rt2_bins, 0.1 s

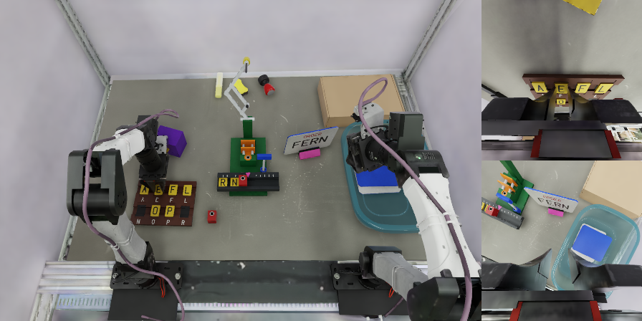R 272 -265 200, 64 31 -70, 44 -90 0, 39. L 270 308 21, 1 0 -100, 1 -100 0, 25. Camera -167 8 959, 49 4 -87, 1 -100 -4

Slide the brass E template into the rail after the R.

0 128 128 128 128 128 128 144 127 122 134 128 129 128 213
